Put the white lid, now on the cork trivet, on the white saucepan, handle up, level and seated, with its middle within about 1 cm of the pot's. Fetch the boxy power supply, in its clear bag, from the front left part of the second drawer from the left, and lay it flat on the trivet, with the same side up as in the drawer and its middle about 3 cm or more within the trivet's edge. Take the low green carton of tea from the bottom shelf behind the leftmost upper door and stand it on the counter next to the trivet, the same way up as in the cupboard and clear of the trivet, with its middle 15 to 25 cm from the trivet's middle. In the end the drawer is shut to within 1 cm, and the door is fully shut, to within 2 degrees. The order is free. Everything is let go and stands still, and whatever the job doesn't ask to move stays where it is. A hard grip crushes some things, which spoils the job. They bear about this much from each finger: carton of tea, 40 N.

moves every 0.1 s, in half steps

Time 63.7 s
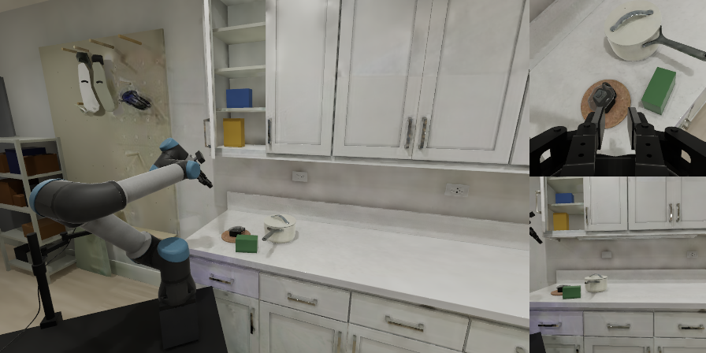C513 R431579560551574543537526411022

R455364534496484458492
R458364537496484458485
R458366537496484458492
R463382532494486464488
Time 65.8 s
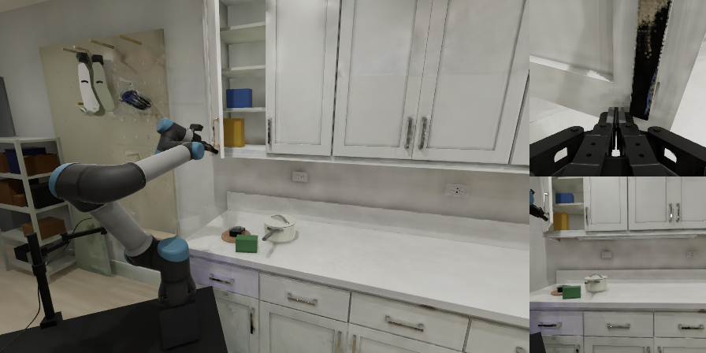C513 R440538576566546559567500426001

R598500536505478495499
R598500544505478495499
R596502548504478493499
R594504555505478495499
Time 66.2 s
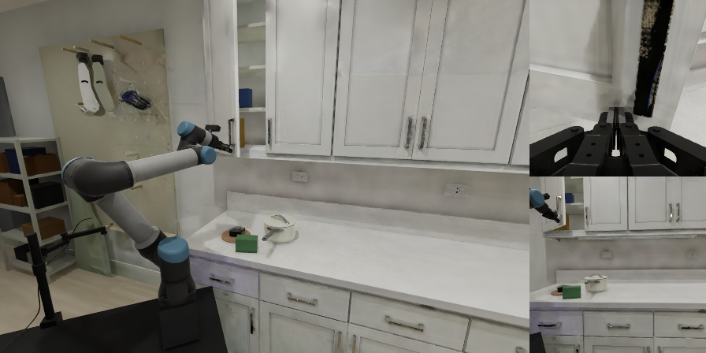C513 R458538585558542570577500436001

R590504561505478495499
R585502568505478497499
R582500571505478495499
R576500576507476498499
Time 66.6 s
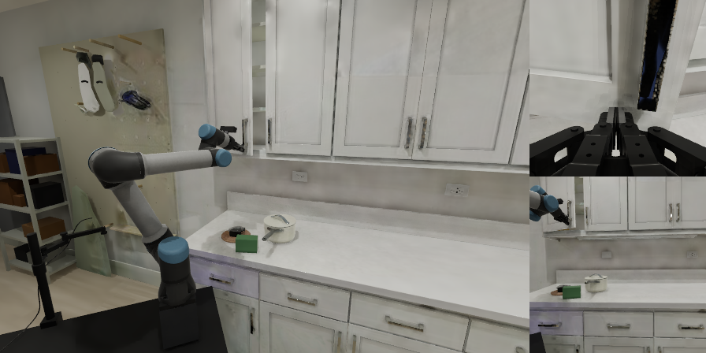C513 R472538596550539578584500446001

R574500579507476496499
R563500581507478498499
R557500581505480497499
R542498566505484497499
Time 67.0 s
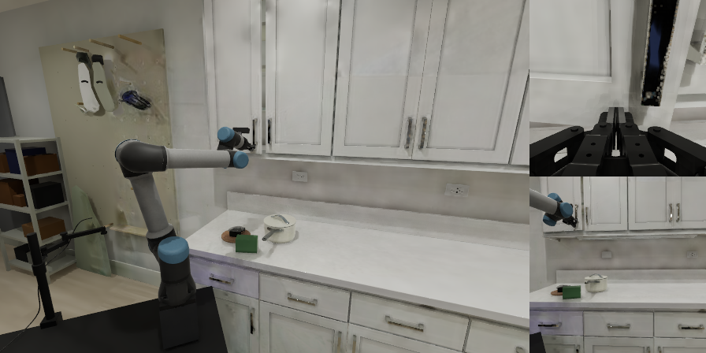C513 R485539612537534586592500460001

R531498551503488497499
R522498536504490499499
R519498533502492499499
R516498528502492499499
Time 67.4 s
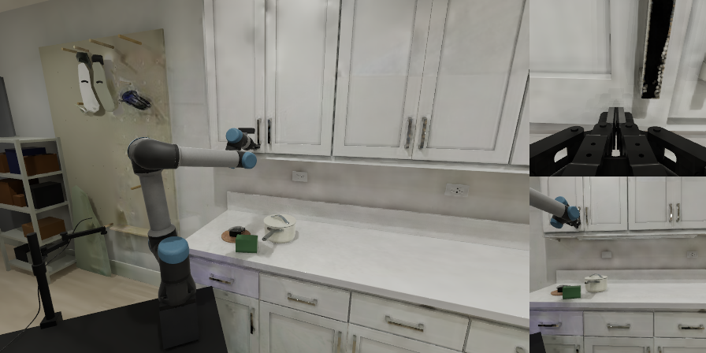C513 R489539619532532589594500466001

R512498526502494499499
R508500516
R504500507
hold
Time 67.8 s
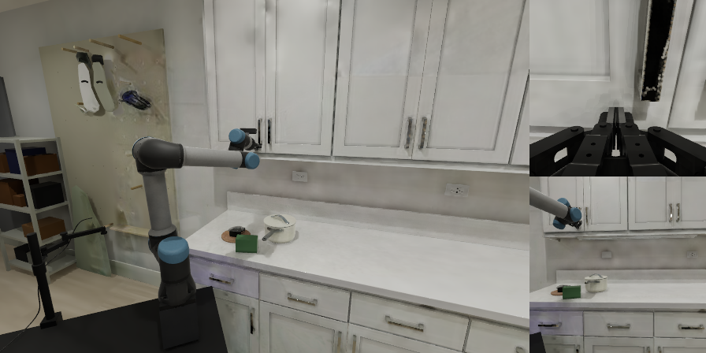C513 R490539622530531590595500468001

hold
hold
R495498486500500500514
R490496473500500500510
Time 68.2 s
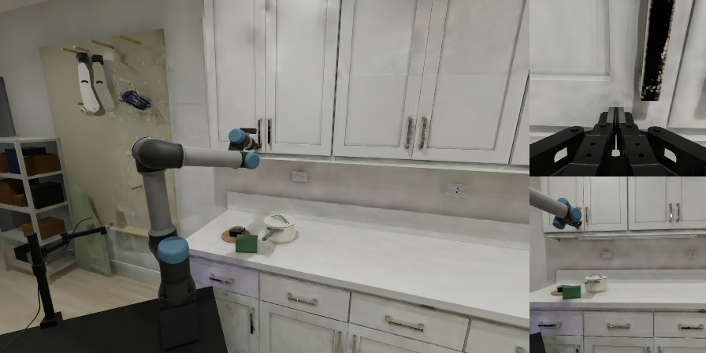C513 R490538621530531590595500468006

R478492437500500500540
R468492412500500500531
R462490394500500500540
R460490394500500500540
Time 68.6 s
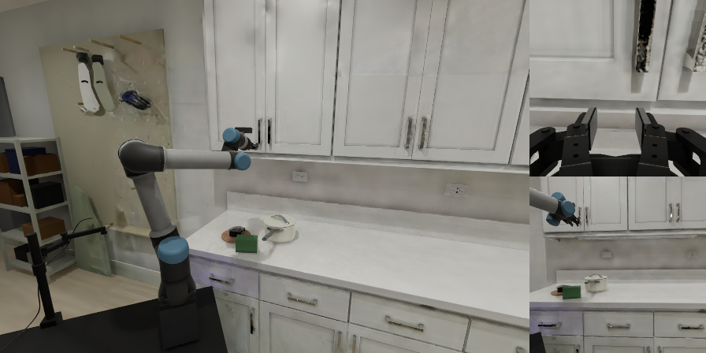C513 R484537605530531590595500468041

R470492421500500500540
R480496446500500500539
R493500478500500500527
R496502489500500500516
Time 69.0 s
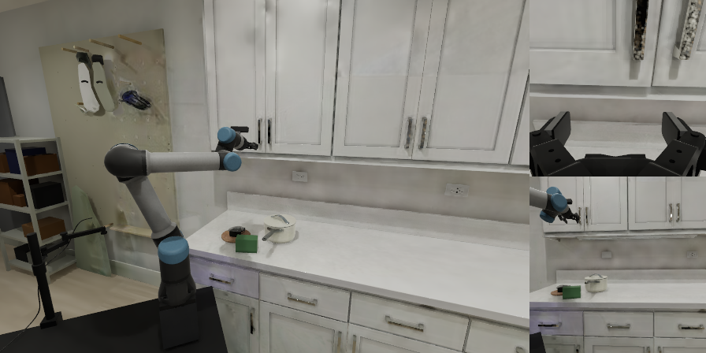C513 R481536596530530590595500469082

hold
hold
hold
hold
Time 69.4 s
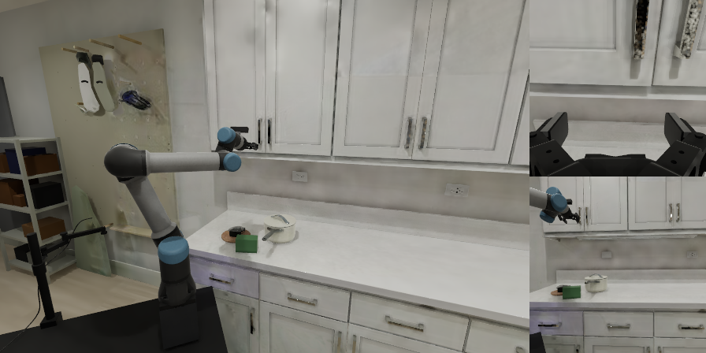C513 R480536596530530590595500469084

hold
hold
hold
hold
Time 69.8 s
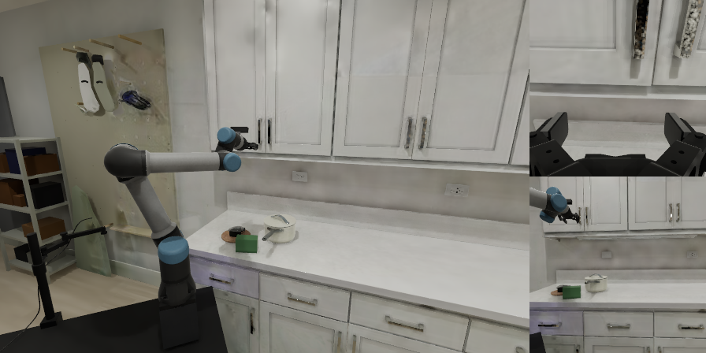C513 R480536596530530590595500469084

hold
hold
hold
hold
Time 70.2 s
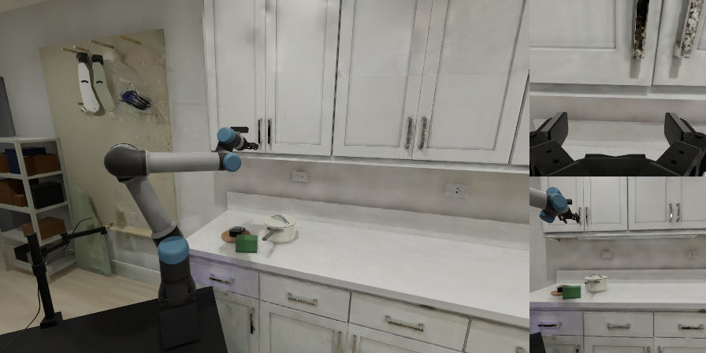C513 R480536596530530590595500469084

done
